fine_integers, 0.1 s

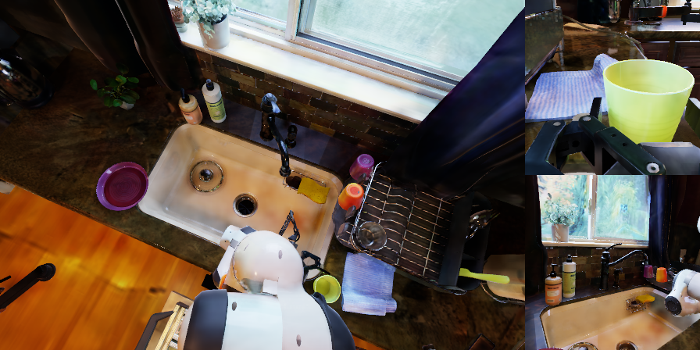R 327 -153 53, -5 -99 -12, -100 5 -1, 81. Camera 306 55 912, 31 13 -94, 41 -91 1
32681,-15299,5304,12572,-13242,11222,8070

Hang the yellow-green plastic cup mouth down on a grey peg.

32671,-15846,4904,12589,-13250,11223,8043
